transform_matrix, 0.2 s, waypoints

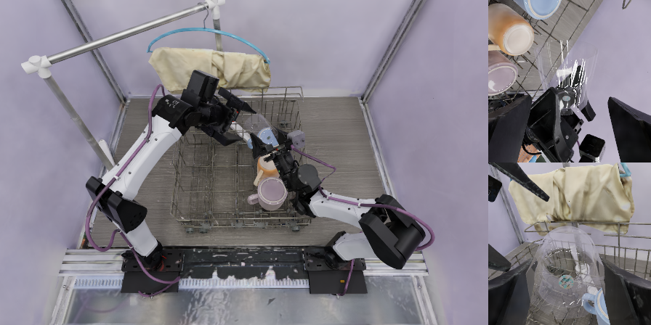R 327 -68 301, 85 40 34, 47 -87 -15, 71. L 332 -6 337, 44 -57 -69, 55 -44 71, 88. Camera -164 -9 970, 50 0 -87, -1 -100 -1
right matrix: -0.240 0.472 0.849 0.327 -0.290 -0.869 0.401 -0.068 0.927 -0.150 0.345 0.301; gripper: 0.071
left matrix: 0.709 0.547 0.444 0.332 0.696 -0.440 -0.567 -0.006 -0.115 0.712 -0.693 0.337; gripper: 0.088

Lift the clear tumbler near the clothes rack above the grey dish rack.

right matrix: -0.214 0.475 0.854 0.330 -0.254 -0.871 0.421 -0.055 0.943 -0.127 0.307 0.300; gripper: 0.055
left matrix: 0.700 0.536 0.473 0.339 0.713 -0.489 -0.501 0.039 -0.037 0.688 -0.725 0.339; gripper: 0.089
